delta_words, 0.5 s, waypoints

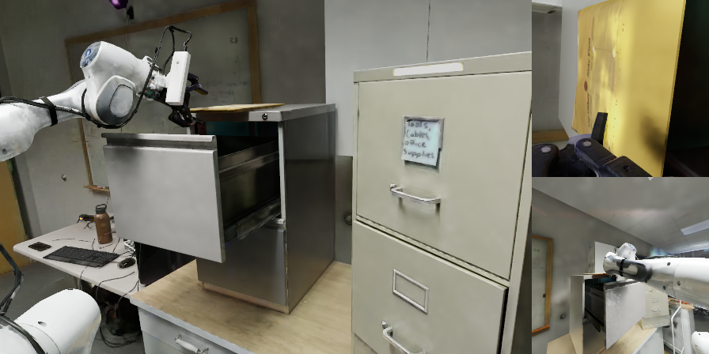R -187 38 1072, 58 41 71, -18 91 -37, 87. Camera 735, -1 23 97, 100 5 0

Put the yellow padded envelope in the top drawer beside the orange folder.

R right 22 up 15 away 53 tipaway 1 ccw 1 tipleft 1 close 22
